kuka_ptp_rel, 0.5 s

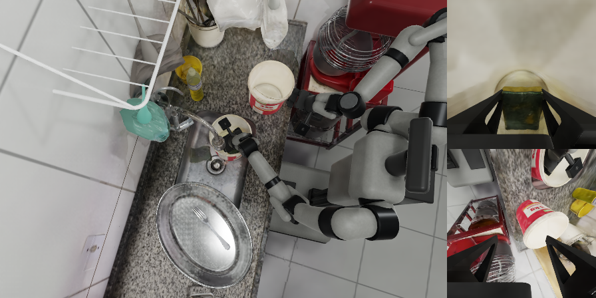R joints -127 73 -115 -148 32 67 -35, 236 -209 229, 29 -25 -92, 94 -10 32, 89. L joints -12 -4 -41 -83 6 62 -2, 481 -120 -60, 38 -36 -85, -70 -72 -1, 64. Camera 401 246 1197, 7 -24 -97, -97 -22 -1

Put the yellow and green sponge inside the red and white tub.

R: GRIP(90.0)
L: PTP_REL {A1 0.15, A2 -0.65, A3 0.22, A4 0.85, A5 -0.50, A6 0.00, A7 -0.02}
L: GRIP(82.1)
